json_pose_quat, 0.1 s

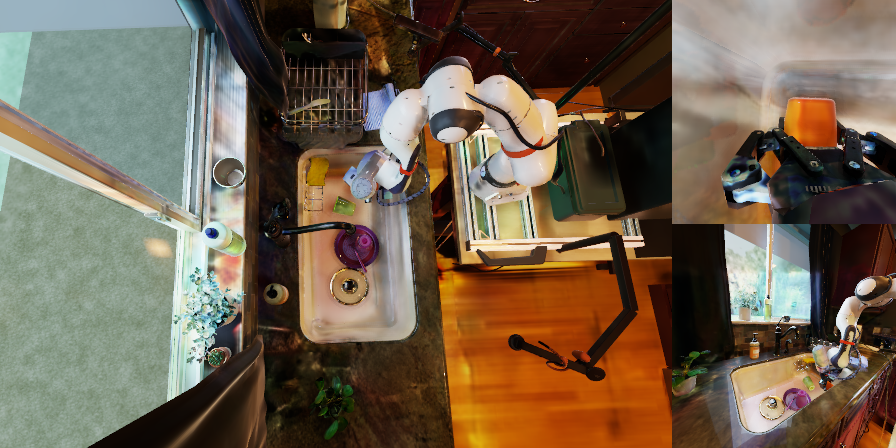R 435 -43 -184, -15 -34 -93, -10 94 -33, 68. Camera 569 446 1233, 0 -22 -98, -100 0 0
{"arm": {"position": [0.435, -0.043, -0.184], "rotation": [0.083, 0.036, -0.981, 0.172], "gripper": 0.068}}

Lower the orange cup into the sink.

{"arm": {"position": [0.433, -0.044, -0.182], "rotation": [0.085, 0.037, -0.981, 0.173], "gripper": 0.028}}
